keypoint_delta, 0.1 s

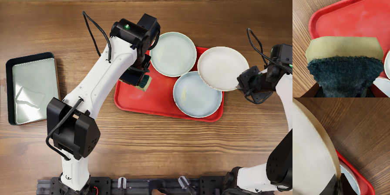R 325 803 297, -22 94 25, 51 33 -79, 3. L -34 733 303, -1 100 -1, 44 1 90, 37. Camera 896, 0 95 31, 100 0 0

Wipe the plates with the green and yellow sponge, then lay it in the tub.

R582493529487494503487493515 L500500500498500495502500505
